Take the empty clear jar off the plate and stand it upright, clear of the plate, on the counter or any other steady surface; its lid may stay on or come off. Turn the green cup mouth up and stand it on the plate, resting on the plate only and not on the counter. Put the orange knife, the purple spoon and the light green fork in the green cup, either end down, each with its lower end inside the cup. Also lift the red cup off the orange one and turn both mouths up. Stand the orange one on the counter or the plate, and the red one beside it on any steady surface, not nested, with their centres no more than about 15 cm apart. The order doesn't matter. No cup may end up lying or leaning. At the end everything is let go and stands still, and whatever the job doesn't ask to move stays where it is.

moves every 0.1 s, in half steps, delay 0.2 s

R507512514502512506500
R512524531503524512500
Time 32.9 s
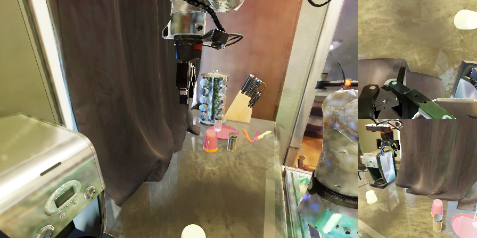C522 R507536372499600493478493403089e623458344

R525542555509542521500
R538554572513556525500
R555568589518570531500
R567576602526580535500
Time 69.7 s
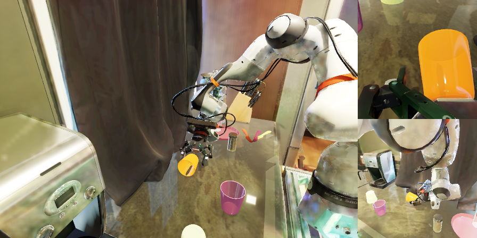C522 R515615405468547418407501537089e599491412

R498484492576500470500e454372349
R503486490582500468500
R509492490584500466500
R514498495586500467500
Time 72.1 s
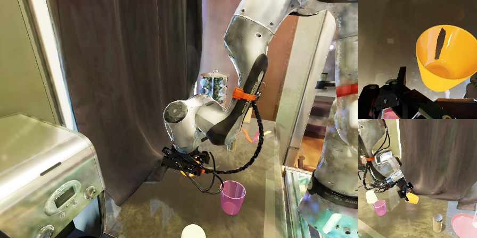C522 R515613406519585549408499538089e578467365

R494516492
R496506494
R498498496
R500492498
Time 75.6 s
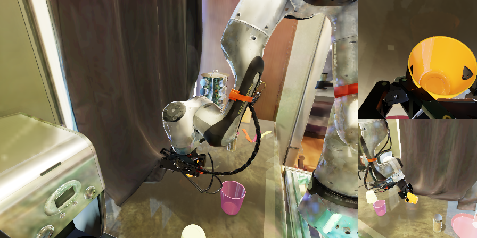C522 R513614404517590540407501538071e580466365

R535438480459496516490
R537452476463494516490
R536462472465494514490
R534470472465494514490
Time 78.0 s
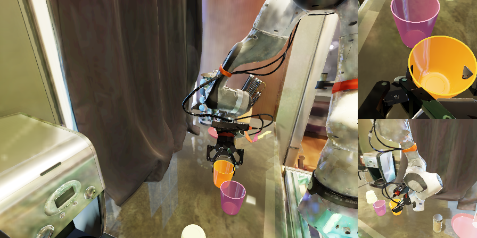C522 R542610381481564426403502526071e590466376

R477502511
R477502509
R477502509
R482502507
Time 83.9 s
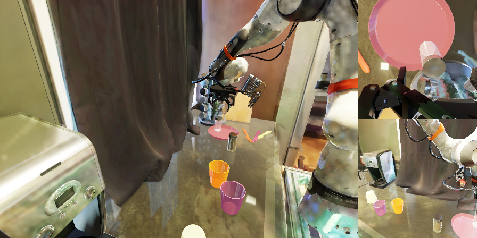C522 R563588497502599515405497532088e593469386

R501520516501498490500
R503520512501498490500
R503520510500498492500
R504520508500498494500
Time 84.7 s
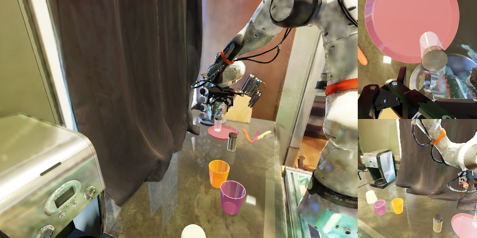C522 R563591501506599516405501531088e590472389

R500496498
R500496498
R500496496
R500498496
R500498496
R500498496
R500498496
R500498496
R500524498498500500484
R500550498498500500484
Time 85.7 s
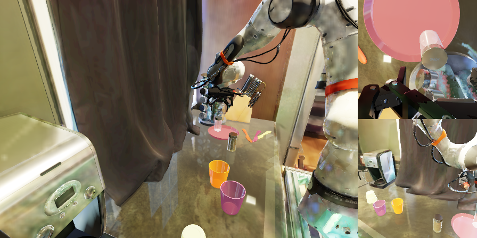C522 R563591501506598516405501531088e590473390

R500574500500500500486
R500594502500500500495
R498590502
R496578502
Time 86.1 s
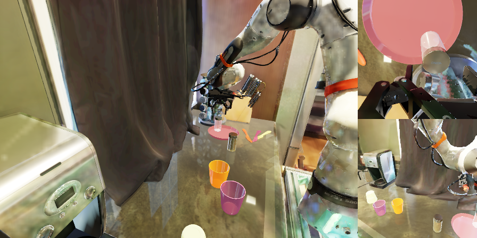C522 R564597501507598517405501531072e589474392

R494554502
R492538502
R492522502498504506500
R492514502498504506500
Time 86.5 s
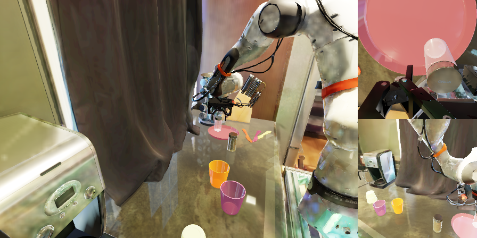C522 R565606501508598517405503530072e586478395

R490512501498504506500
R492512502498502506500
R492512502498502506460
R492512502498502506460
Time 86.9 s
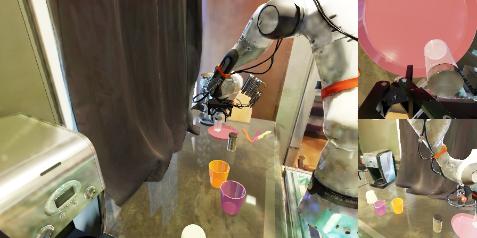C522 R564606501508598517405503531072e586478396

R494510504498500504460
R496508504498500502460
R498504506500498502460
R500502504500498500460
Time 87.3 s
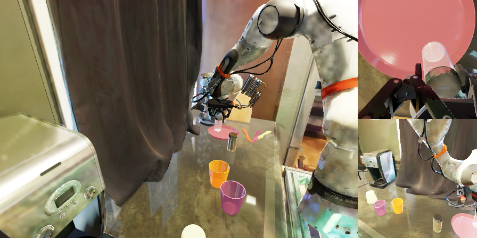C522 R563608501506599516405501533044e586478396

R500502502500498500460
R500502500500498500460
hold
hold
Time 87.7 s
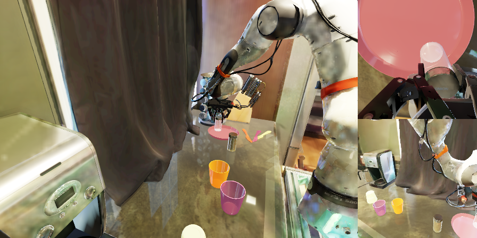C522 R563608502506599516405500532044e586479397

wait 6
R500474500
R500444500
R485426475
R473410448
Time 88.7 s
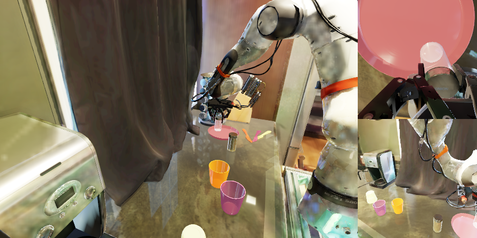C522 R563607502506598516405500531044e586478396

R449420401
R435438358
R429458328498504496490
R430470316498504494490
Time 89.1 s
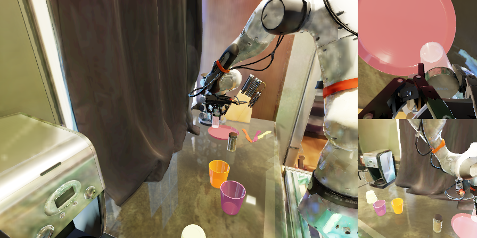C522 R555599496504599517405498530044e587474390

R434474316500504496490
R437474322
R437478328
R437482330504506500490
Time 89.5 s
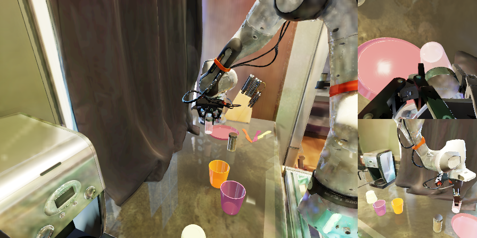C522 R541599472506599514405501530044e587468379

R442490345504506500490
R448496357504504500490
R468510394504504500490
R484520427506504500490
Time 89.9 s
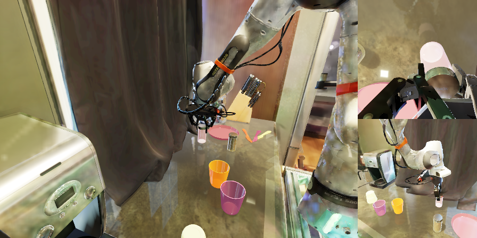C522 R528601448506599514405501530044e588465372

R502524462506504500490
R511526483506504498490
R512522495504504498490
R508518498504504498490
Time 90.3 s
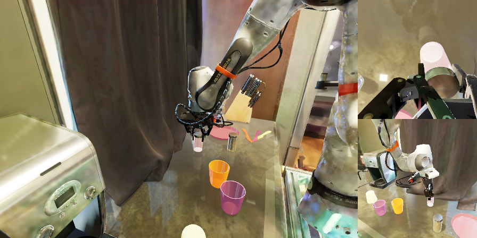C522 R525606439505599514405501530044e586465370

R506508500504504498490
R508500500504504498490
R508500500504504498490
R508500500
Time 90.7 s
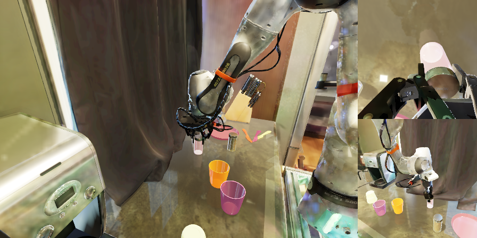C522 R525608439505599514405500531044e585465371

R508500500
R510500501
R510500499
R508500498
R508500496
R506500496
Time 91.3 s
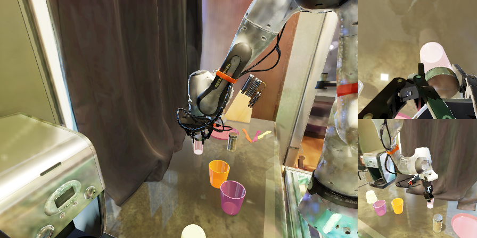C522 R526608440506599516405501532044e585466371

R506500496
R506500496
R506500496
R506500496500500500522
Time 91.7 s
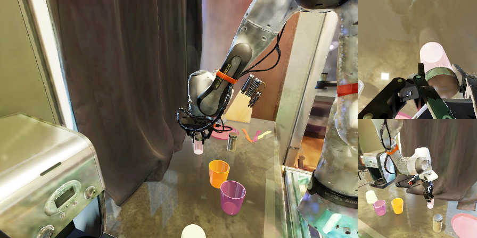C522 R526608440506599516405500532044e585465371

R504500496500500500522
R504500496500500500522
R498496500500500500516
R490490505502498502507
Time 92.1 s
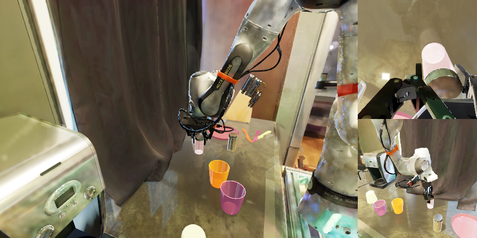C522 R528609439507599515405502532058e585465371

R488488507
R488488507
R492490506
R494492504
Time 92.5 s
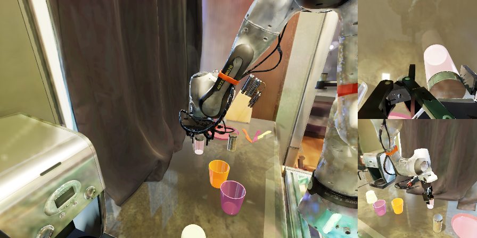C522 R527609439506599516405501532066e585465371

R496496504
hold
hold
R500476496498500498523
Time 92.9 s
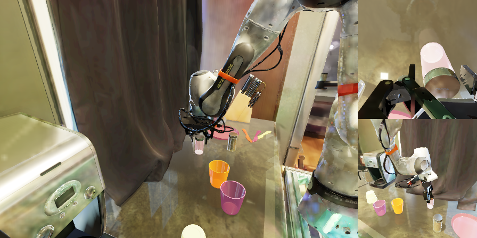C522 R526608439505598517405500532066e586465370

R500450494498500498523
R499418490498500498521
R499394486498500500512
R495392452488496503500
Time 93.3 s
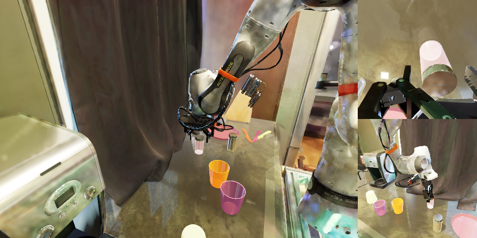C522 R526604440506598517405500532086e589464368

R490400417478492507500
R485422373461486510500
R480440343451482513500
R479458325445478515500
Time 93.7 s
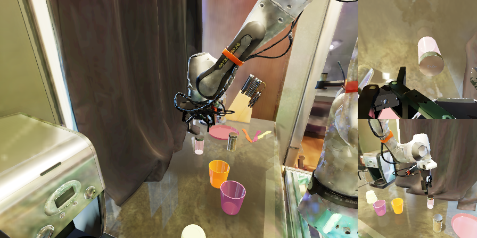C522 R524588433504599510405501531089e597460362

R482470321443478517500
R482480319443478515500
R482488321441478515500
R477494323441480513500
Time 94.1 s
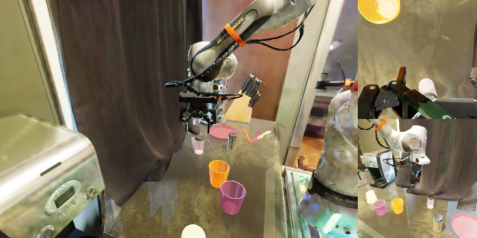C522 R520582408499599483402503521089e603458357

R475498324441480513500
R475500326441480511500
R473504328441480509500
R471518332442482507500
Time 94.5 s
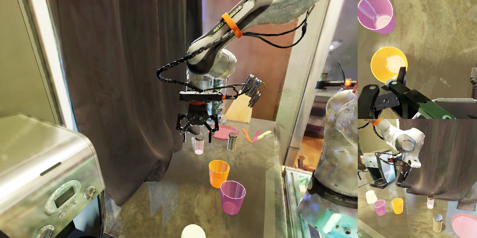C522 R517581385498591458401503510089e604458356

R469528336442482505500
R466544342442484503500
R462554348442484501500
R461560368448486499500
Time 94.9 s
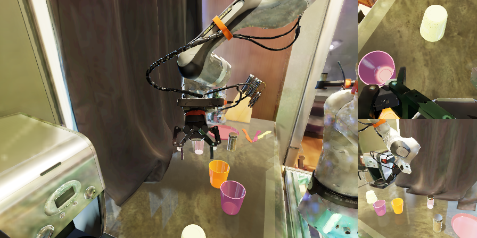C522 R515582356503573432400502498089e596460357

R458564384452488499500
R461556408462492500500
R462548426468494500500
R468532456478498501500
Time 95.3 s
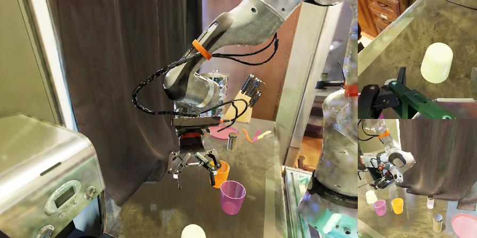C522 R513590336511555417401502489089e582464360

R471518476486502501500
R474508493490504501500
R478502497494506504500
R480500499494506504500
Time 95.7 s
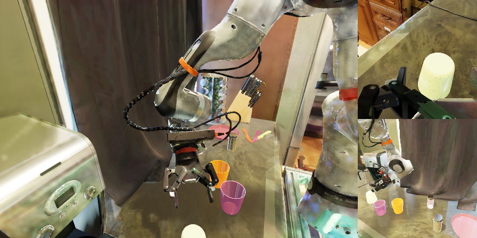C522 R511594331514549414401502485089e574468361

R482500499494506504500
R488502499496504502500
R492504502
R496504502
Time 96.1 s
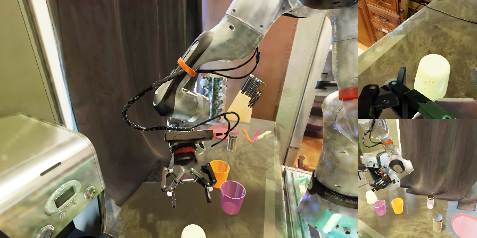C522 R509593331512548413401501487089e573469362

hold
hold
hold
hold
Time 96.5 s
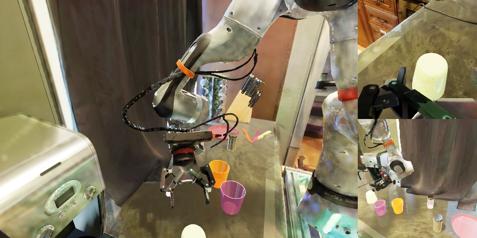C522 R509594331511547412401501488089e572469362

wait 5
R503518488
R503538474
R504562460
R507586450
R509590450
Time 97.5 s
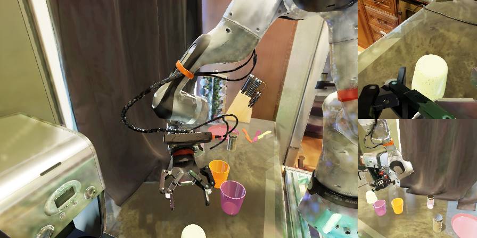C522 R508596328511546412401501487089e570471362

R511588452
R510572462
R508558470
R505542480
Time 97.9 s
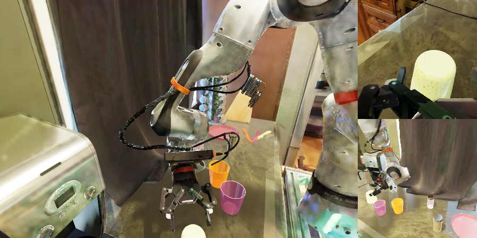C522 R509607321512545412401501487089e565475362

R503530486
R502522492
R502516496
R502516498
